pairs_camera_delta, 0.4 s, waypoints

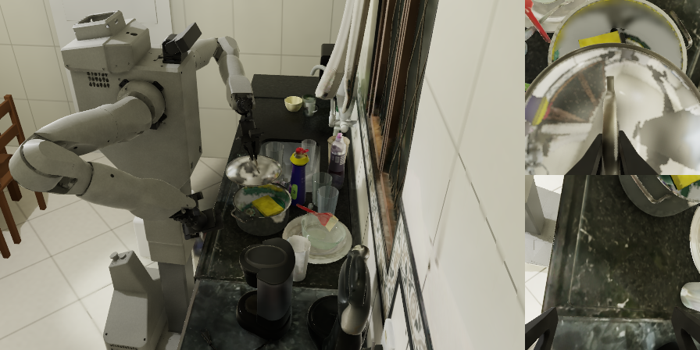R -176 183 1652, 29 39 87, 94 -29 -18, 89. L -34 -70 1968, 20 98 0, -94 19 -27, 13. Camera 1281, 0 -83 -56

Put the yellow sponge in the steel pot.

R: position x=+0 y=+0 z=+0 grip=+1 | L: position x=+21 y=+56 z=-67 rotation rx=+0.5 ry=-0.2 rz=-0.5 grip=-13
